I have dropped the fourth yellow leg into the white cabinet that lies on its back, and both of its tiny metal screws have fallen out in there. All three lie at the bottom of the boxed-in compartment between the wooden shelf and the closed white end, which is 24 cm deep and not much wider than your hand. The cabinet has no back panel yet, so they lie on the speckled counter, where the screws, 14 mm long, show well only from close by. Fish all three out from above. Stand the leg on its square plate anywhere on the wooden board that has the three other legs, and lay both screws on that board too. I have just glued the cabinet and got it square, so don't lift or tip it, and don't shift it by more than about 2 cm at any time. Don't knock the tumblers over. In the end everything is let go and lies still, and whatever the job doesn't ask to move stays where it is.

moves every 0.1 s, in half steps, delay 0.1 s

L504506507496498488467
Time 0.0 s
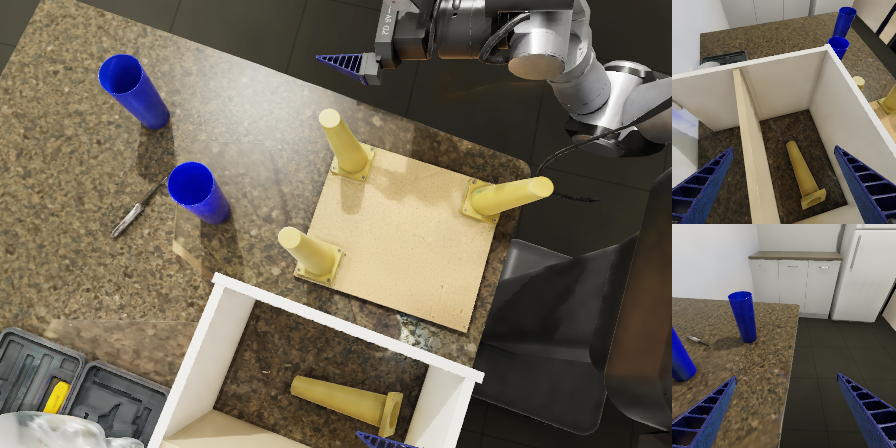C578 R495667359406527519520497598104e608688335 L497640215435560546557498582103e588608142

L505510515492494479467
L505512522488494472480
L507516523486492467500e398476520
L507520523485490465500e393482527
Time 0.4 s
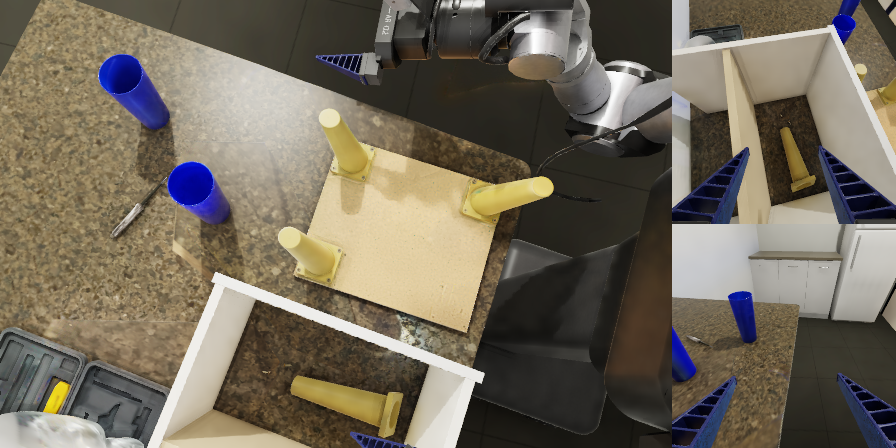C578 R495667359406527519520497598104e608688335 L499644219447576538551493586071e575603145

L505520524486492467500
L508530521486490467500
L509536518486490467500
L513548516483490466500
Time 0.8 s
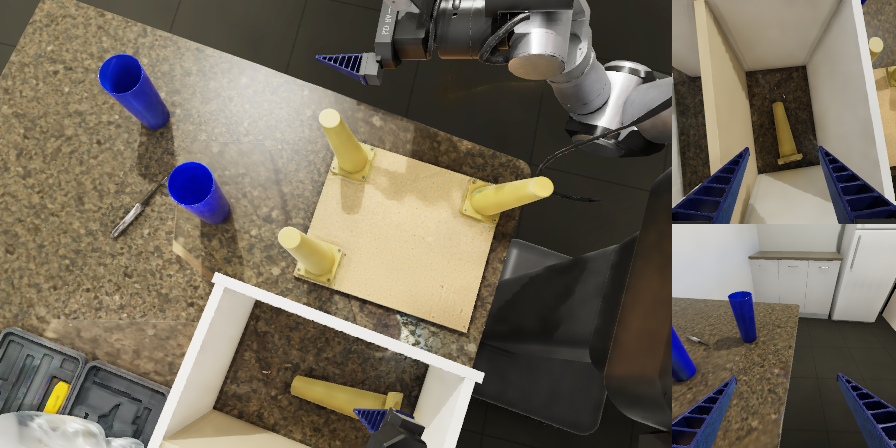C578 R495667359406527519520497598104e608688335 L501650223466591525543492590071e556599153

L513556513483488466500
L513566509482490469500
L512570505484490472500
L508554503487492479500e469496531
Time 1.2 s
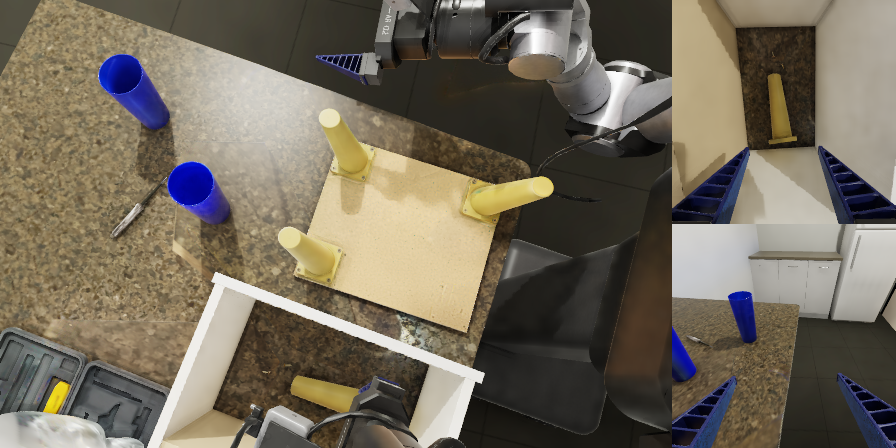C578 R495667359406527519520497598104e608688335 L504663226486598511534494594071e543599162

L505554497489494483500e475496526
L505562497489494483500
L507568496490492480500
L503548496494494488500
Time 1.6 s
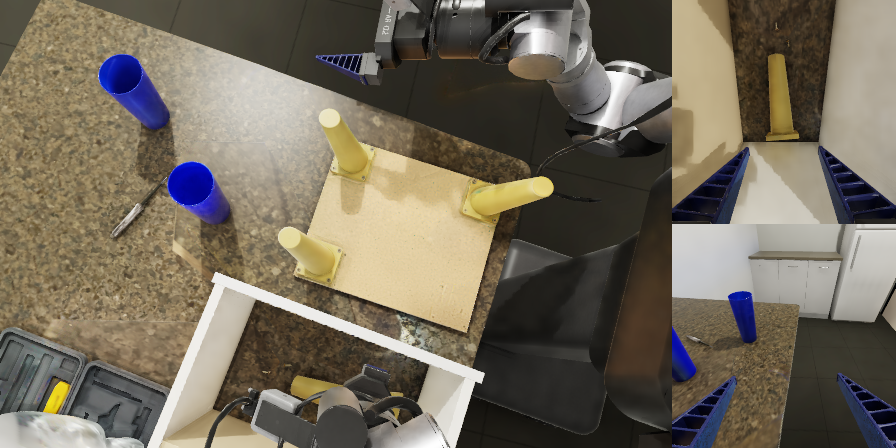C578 R495667359406527519520497598104e608688335 L505675225499600504530497595071e537600168

L500540496496496493500
L500540496497498495500
L502538495496498496500
L501530497
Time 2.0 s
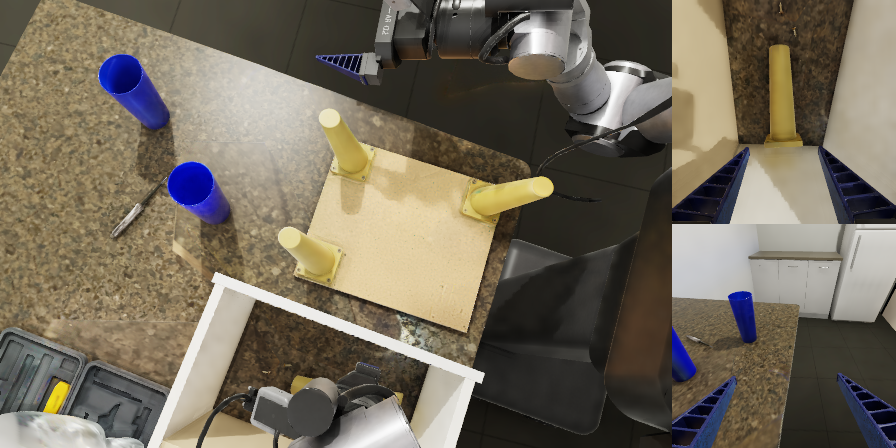C578 R495667359406527519520497598104e608688335 L506683224503600501528498596071e534602170

L499524498498500496500
L501520497
L500516500
L502514499
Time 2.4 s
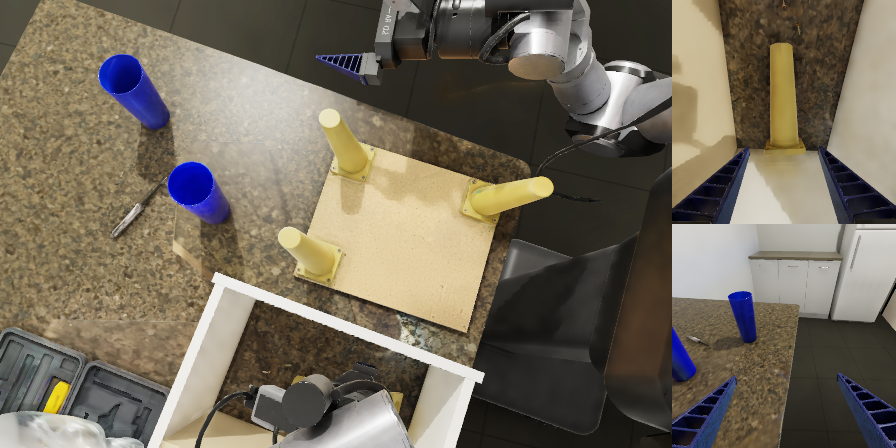C578 R495667359406527519520497598104e608688335 L505687224504600501527498596071e533603171

L501514497499500498500
L501512497
L499512498499498498500
L500510500
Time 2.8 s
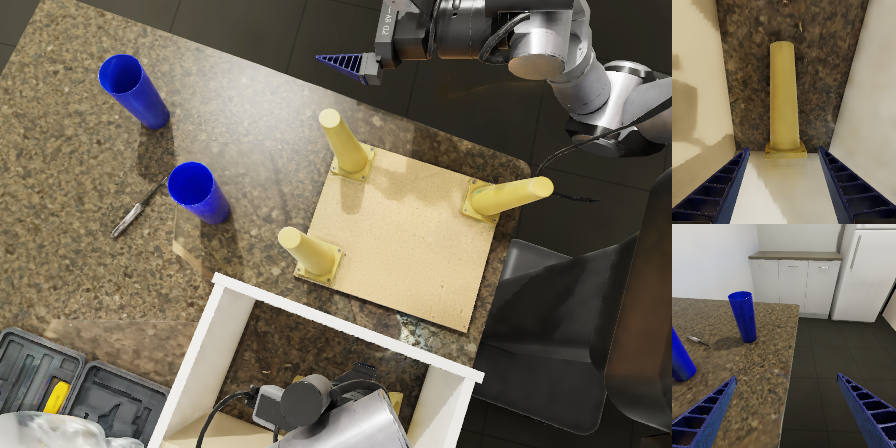C578 R495667359406527519520497598104e608688335 L506689224505600500527498596071e533604171

L500506500
hold
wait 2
L502530499498500496500
L504554500
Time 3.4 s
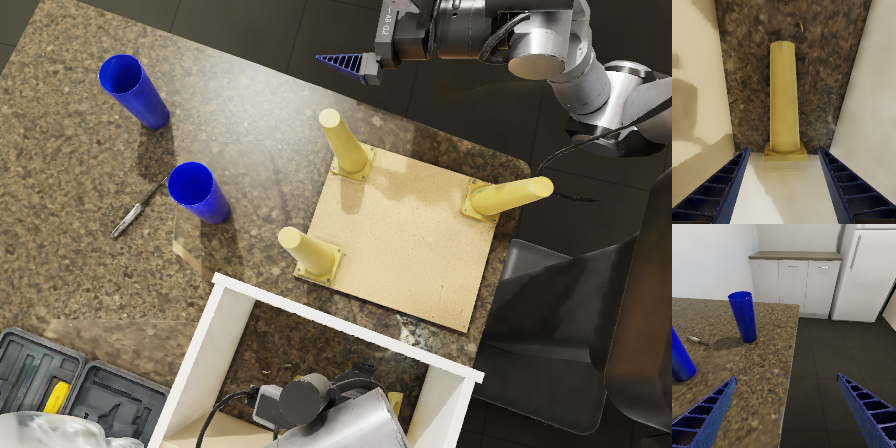C578 R495667359406527519520497598104e608688335 L505692224506600500526498596071e532605172

L509556495496502496500
L505528497
L504522500
L503526501499500498500
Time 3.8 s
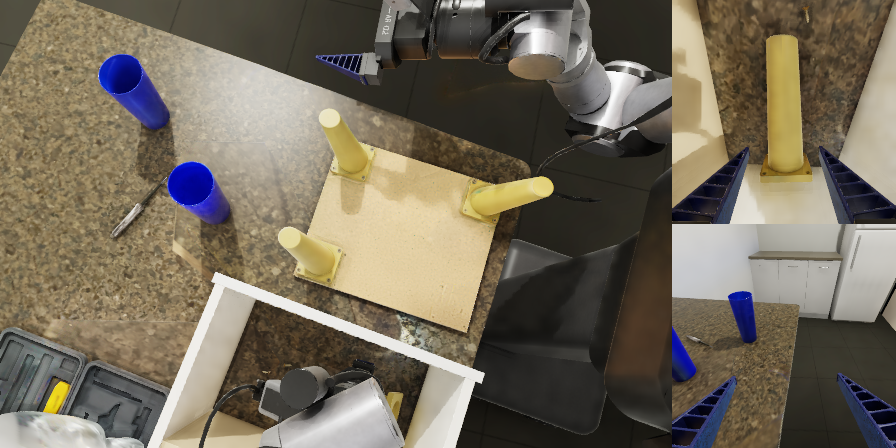C578 R495667359406527519520497598104e608688335 L506700224507600498527500596071e529608174

L506528499
L502522499
L502518499
L502514499499500498500
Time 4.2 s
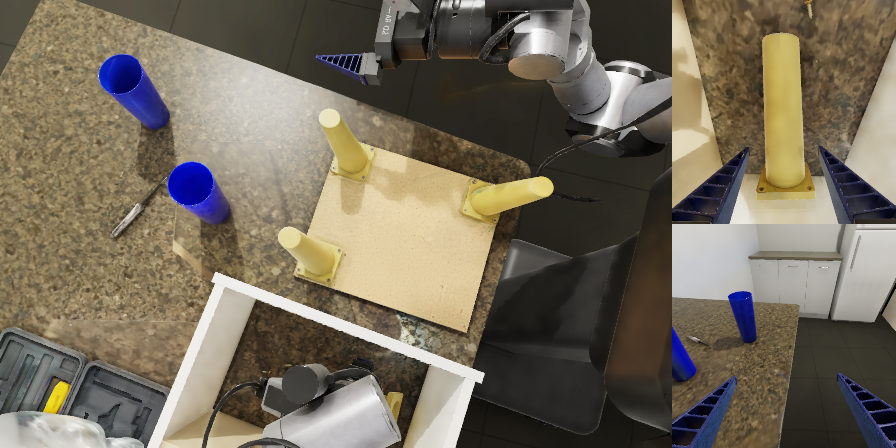C578 R495667359406527519520497598104e608688335 L507705224508600498527500596071e528609175

L502512499
L502510499
L502510499
L503512501
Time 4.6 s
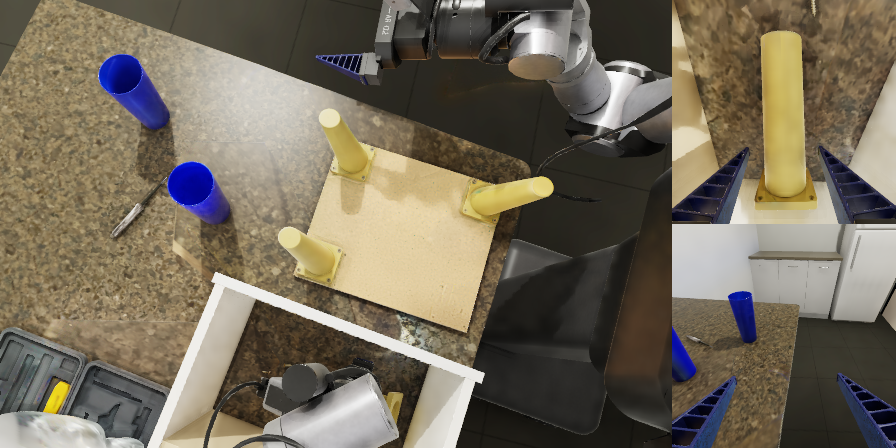C578 R495667359406527519520497598104e608688335 L507707224509600497527500596071e528610175

L503508501
hold
hold
hold
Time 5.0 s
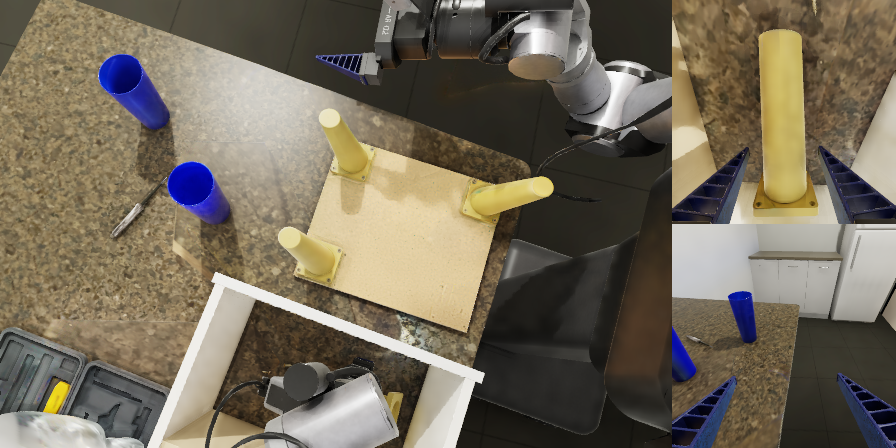C578 R495667359406527519520497598104e608688335 L507708224509600497527500596071e528611176

hold
L500500500499500498460
L500500500499500498460
L500500500502500499460
L500500500502500499460
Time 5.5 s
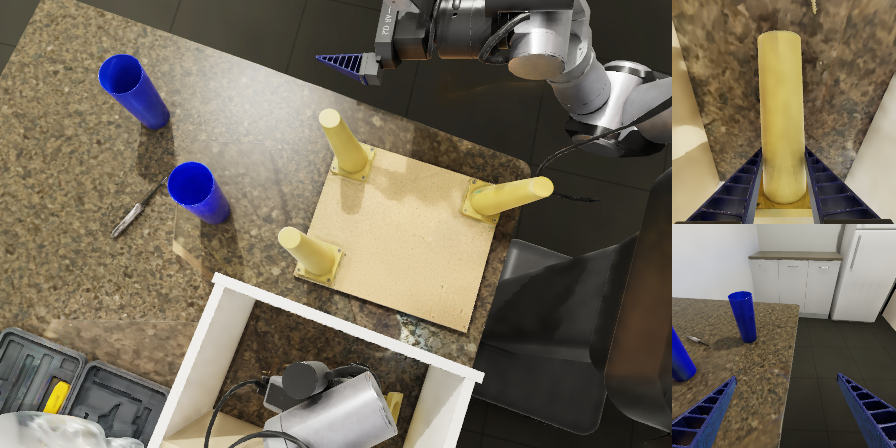C578 R495667359406527519520497598104e608688335 L507708224510600497527500596041e527611176

L500500500499500498460
L500500500499500498460
hold
hold
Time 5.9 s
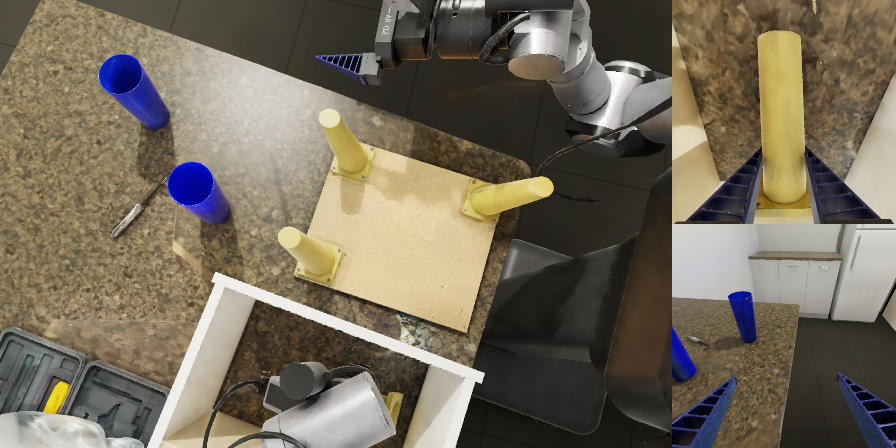C578 R495667359406527519520497598104e607688335 L507708224510599497527500596041e527611176

hold
hold
R499496494497498499468 L498470501501500502490
R501490488496494497468 L496440502
R500488491497494499482e506486538 L492446506
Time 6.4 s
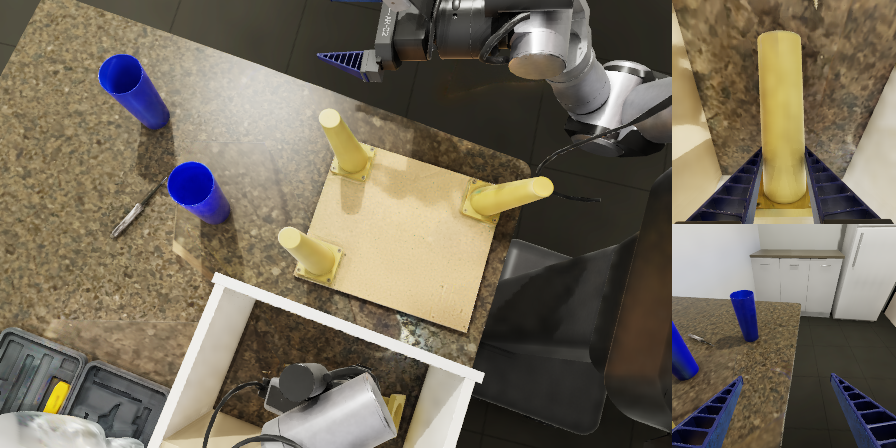C578 R495666357406528517517499599074e607687337 L507701224510599497527500596041e529609175

R498486492498494501500e507484541 L493446508504502504490
R499488485497492499500 L492434506504504504490
R500486482495492498500 L488424511505504506490
R499486489497494499500 L491448509504502504490
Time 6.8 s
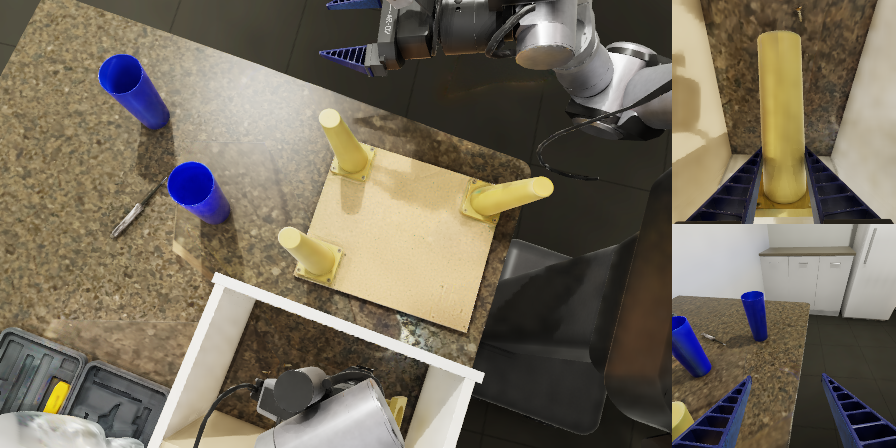C578 R495665354405530511512502599073e607685342 L507690225509600499529498596041e531605173

R500484487496492500500 L490448507505502506490
R499482480493490499500e493484526 L490436507505502506490
R499478480493490499500e491482527 L486424512506504508490
R500486487497492499500 L491448509505502506490
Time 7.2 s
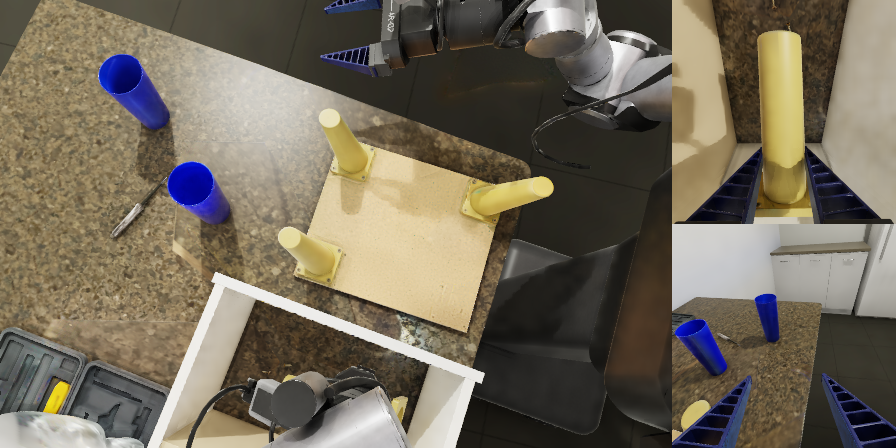C578 R495661350405531503505506600073e606683345 L505678226505600502531496595041e533601172

R500484487496492500500 L491448509505502506490
R499482480493488499500 L491436509505506506490
R499478480493488499500 L486424516507506510490
R499486489497492499500 L489448510506504508490
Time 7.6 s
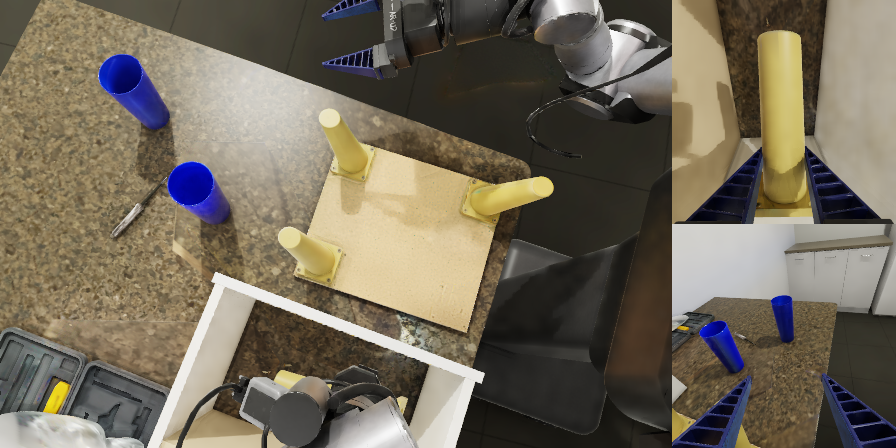C578 R495658346405531494497511599073e604681348 L504666228501600506534494594041e535598171

R498484487496492500500 L490448512507506510490
R499482480494490501500 L491436513508508512490
R499478480494488501500 L488424520509510513490
R500486487496492500500 L490448512507508510490
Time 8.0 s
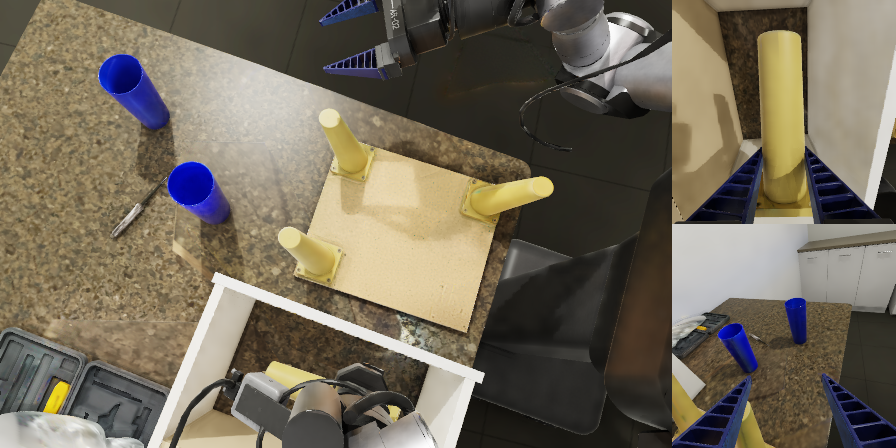C578 R495655342406530485489515598073e601679350 L502654231495599511540492591041e537596171

R500482487494492501500 L489450519509510513490
R501478475492486502500 L486438525512516519490
R499478480494488501500 L486438525512516519490
R499476476492486502500 L485442528511516521490
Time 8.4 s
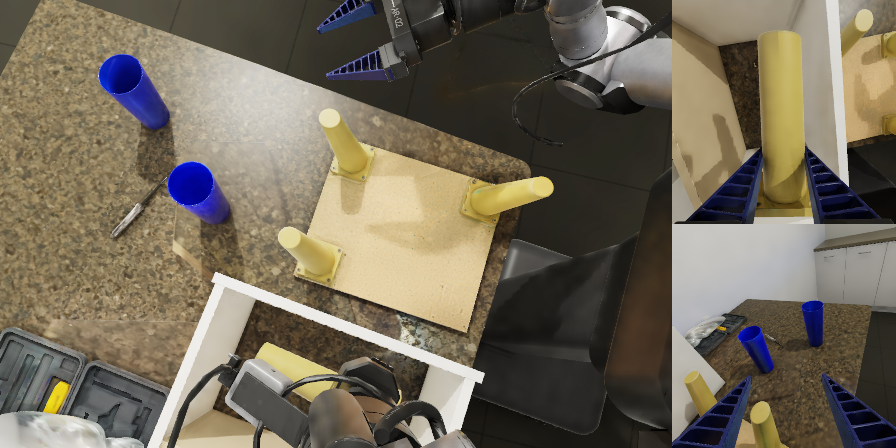C578 R495651337407529476482520596073e599677351 L500644235486597519550491586041e539593171

R499468467488482504500 L480440537512520528490e520478495
R498480483493490504500 L488460526510512520490e518482495
R497480481493490504500 L491470527507512519490
R499472467488484504500 L487466540509520527490
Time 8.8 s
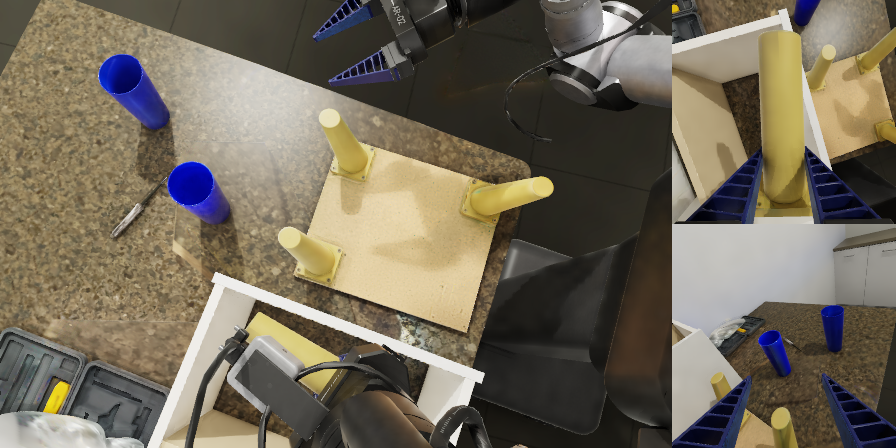C578 R495646332410525465471525592073e596675351 L497636241474593527561493579041e541590170

R499466462488482506500 L486462556512522532490
R498466465486482507500 L485468559512520532490
R498466465486482507500 L487476563510520533490
R498466465487482509500 L489482566509520536490
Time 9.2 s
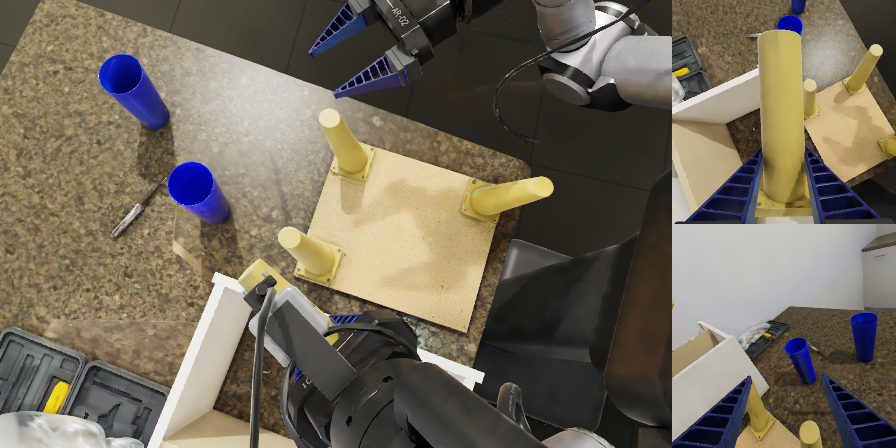C578 R495639324415517451458532585073e593675350 L493629254459582540573503569041e542590170

R499466462485484510500 L490492568508518534490
R498466465485484510500 L490498570508518534490
R498478479492490506500 L497502542504510521490
R497480481492492506500 L496512540501508520490
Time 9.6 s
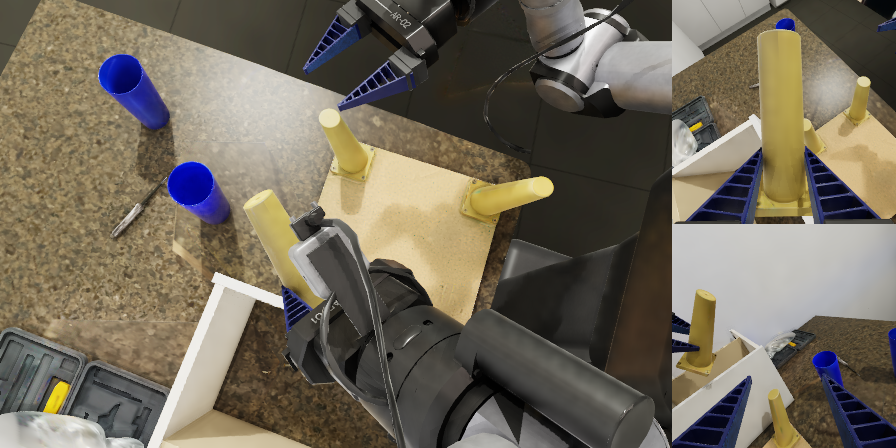C578 R495634317420507441447536577073e590675347 L491628266447569549578516561041e540590171

R499472471488488508500 L485512559504512530490
R500480478490492507500 L498516544503512519490
R499480480490492507500 L497518538502508517490
R500478478490490507500e496500497 L487518545504508525490e487496522
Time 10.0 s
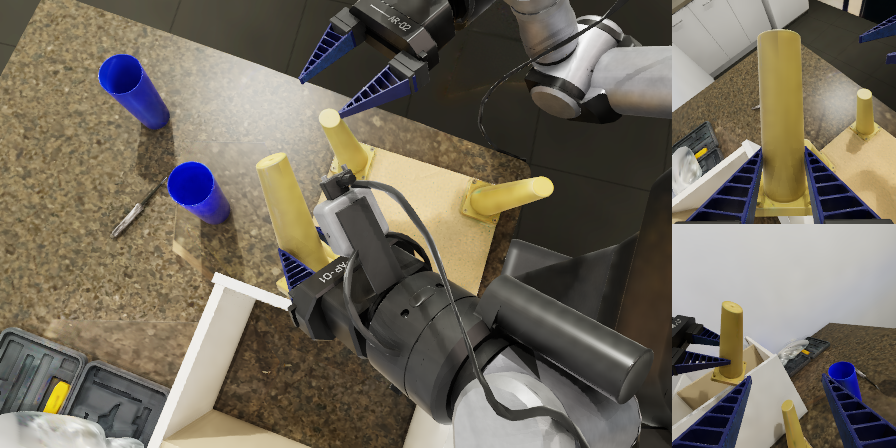C578 R495629312424499435440538570073e588675345 L488629276438557554577528557041e538590175

R498480479490492507500e498498501 L495526547502510521490
R500492487497496504500 L500512522501504511490
R500494491496496502500 L501510520500504509490
R499490489495494503500 L493510521502504513490
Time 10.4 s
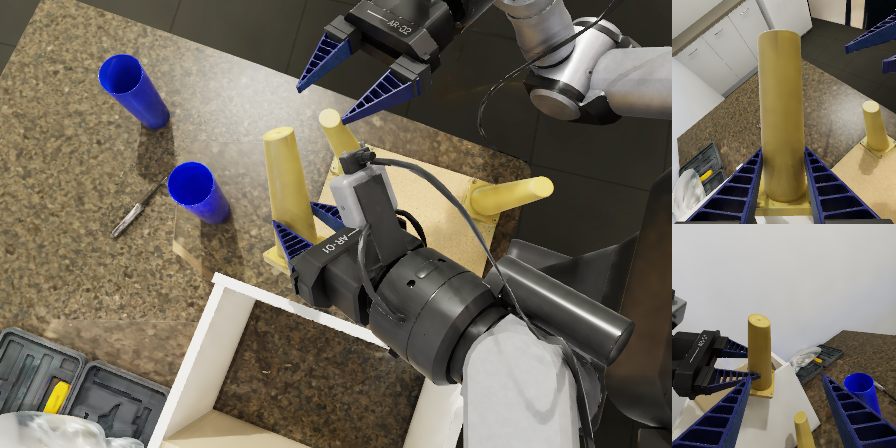C578 R495626309427493432435539565073e588675344 L487632283435549558576537554041e535590178

R498490487496496504500 L497516521501504511490
R499490489496496504500 L497512517500502509490
R500492491e507498510 L498508514501502506490
R499494494496498502500e510496515 L497506513500502504490
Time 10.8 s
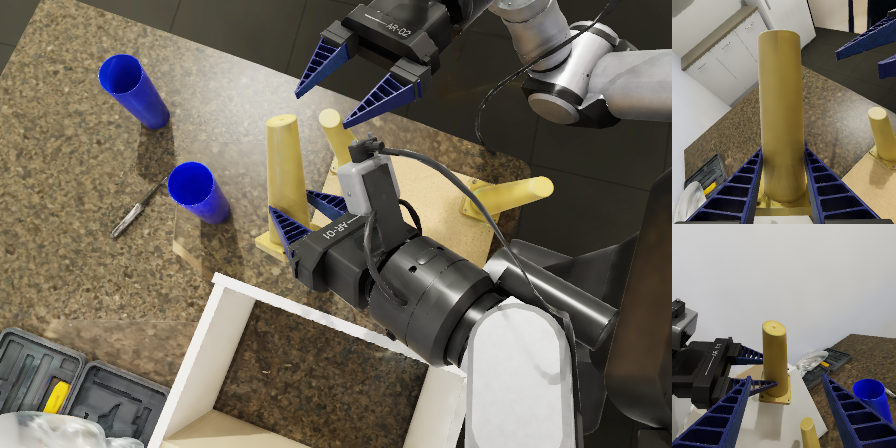C578 R495624306429489430432539562073e587675344 L486635286433544559574541553041e533591181

R500500496 L499506512500502504490
R500500496498498501500 L498504510501502506490
R500498496 L497506508
R500496496498498501500 L498506510500502504490
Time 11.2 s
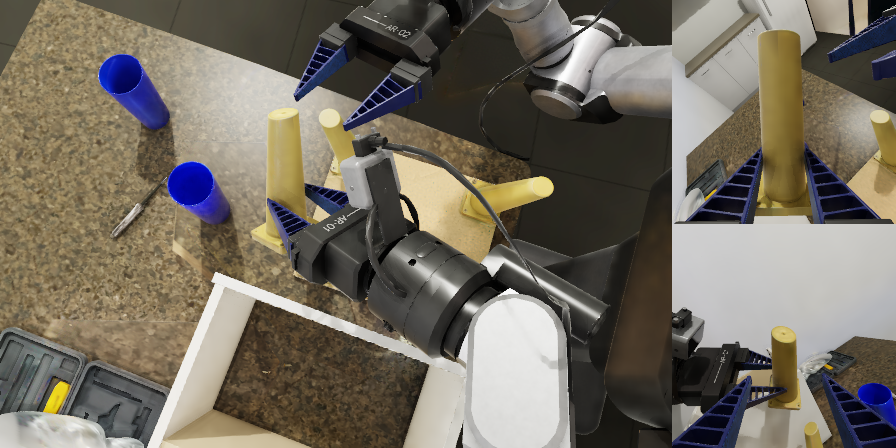C578 R495624306430487430431540561073e588675345 L485636288432542560573543552041e532592183

R500498496 L499502507
hold
hold
hold
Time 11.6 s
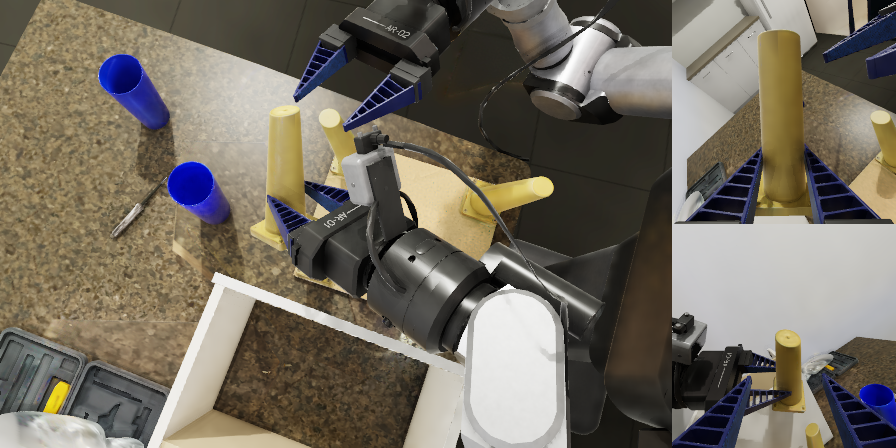C578 R495623305431487429431540560073e587674345 L485637289432541561573544552041e531592184

R486496485
R474494475
R474494475
R479496481
R483496484e496492509
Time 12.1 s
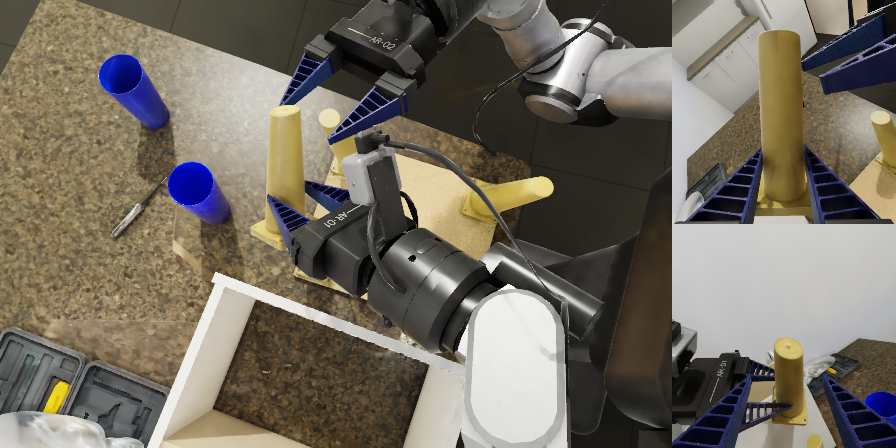C578 R490622301431487429431540560073e585673343 L485637289432541561573544552041e531592184

R487498487e499492512
R488500490
R489498492
R489498492
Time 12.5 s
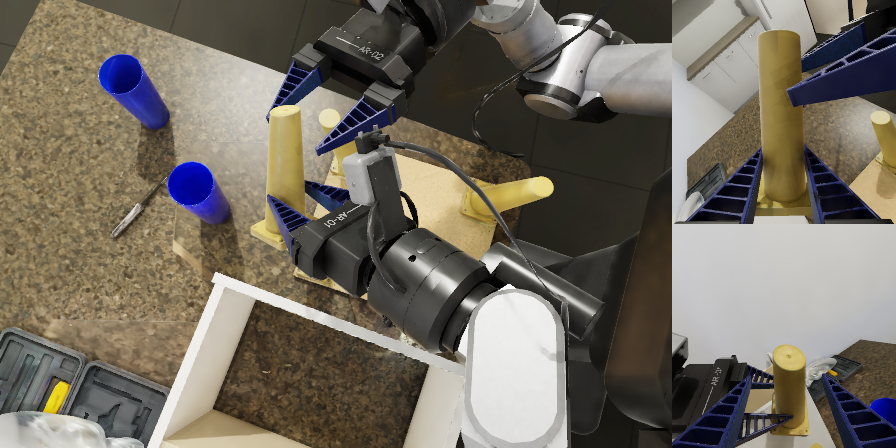C578 R488622299431487429431540560073e583672344 L485637289432541561573544552041e531592184

R488498490
R492500493
R496500497e504496512
Re506496512
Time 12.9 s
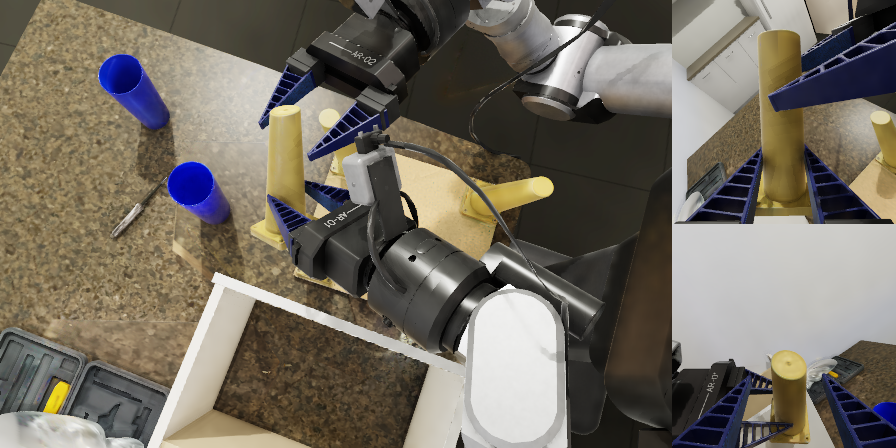C578 R486621297431486429430540560073e582671344 L485637289432541561573544552041e531592184

hold
hold
hold
hold
R497502504500500500460
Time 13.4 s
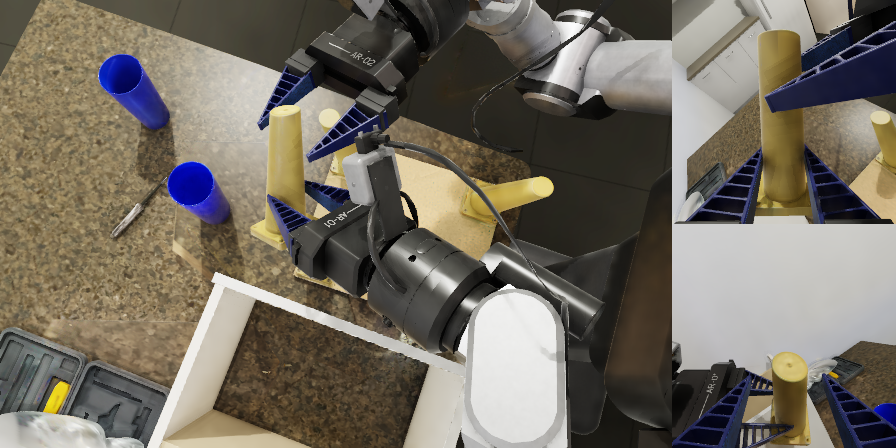C578 R486621297431487429431540560073e583671345 L485637289432541561573544552041e531592184

R497502504500500500460
R498500501500500500460
R500498500500500500462
R500500500500500500468
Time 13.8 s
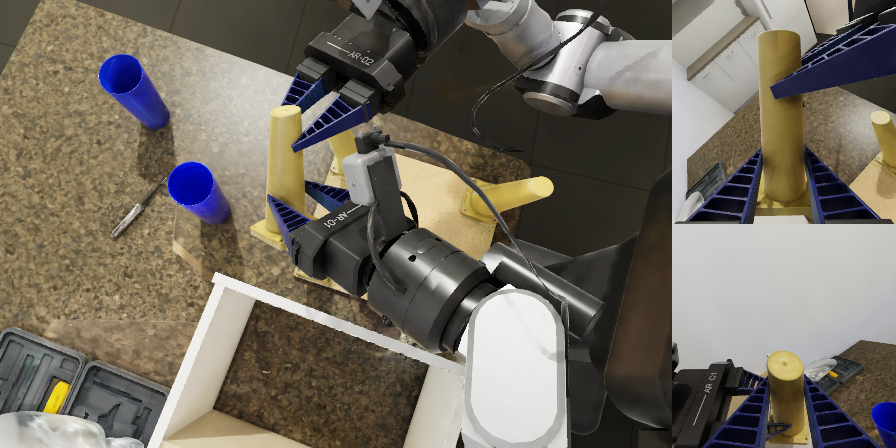C578 R486622297431487429431540560033e583671345 L485637289432541561573544552041e531592184

R500500500500500500468
R500498500501500502468
hold
L500500500500500500524
L500500500500500500524
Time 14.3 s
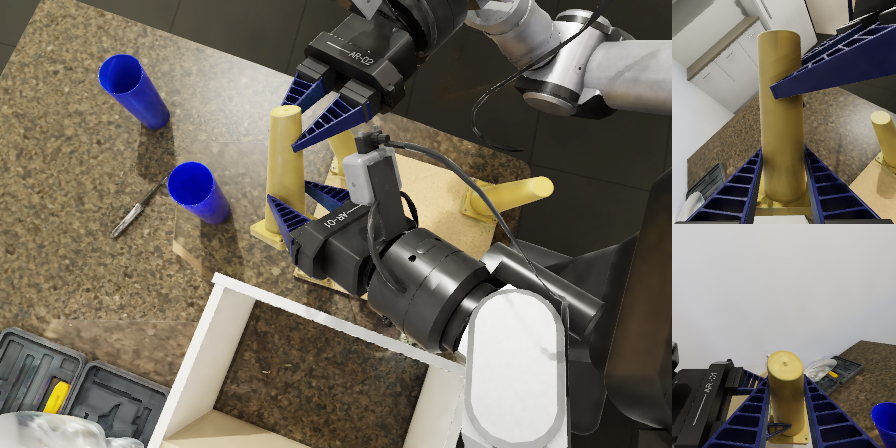C578 R486622297431487429431540560033e583671345 L485637289432541561573545552043e531592184

L500500500500500500519
hold
hold
hold
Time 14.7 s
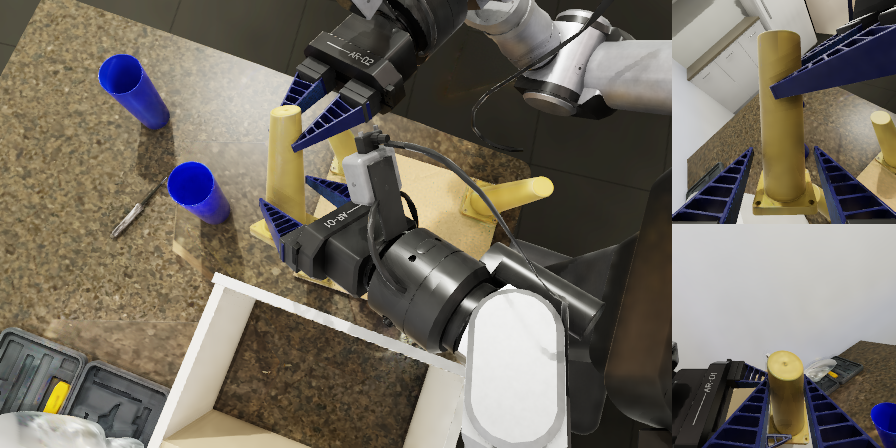C578 R486622297431487429431539560033e583671345 L485637289432541561573545552062e532592182

hold
L514490479500498496500
L529482461500496491500
R510508502504500500490 L524480450502492481500
R517518503510500502490 L516488447503490470500
R529530503517500503490 L503488449503486470500
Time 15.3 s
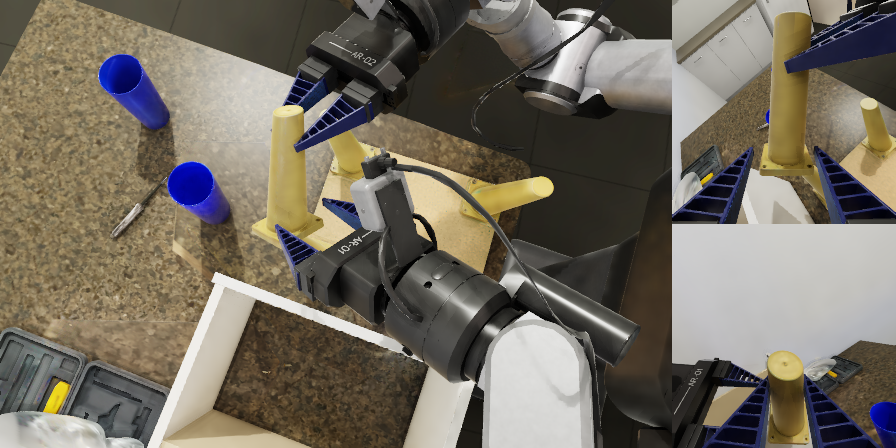C578 R487623298431488429430537561033e584671346 L491636279436552557576533556062e536590177

R536536504521500503490 L494490454503484470500
R541542506527498504490 L493498454500484469500
R543544505527498504490 L487498453501482470500
R545544504524496503490 L487500453501480470500
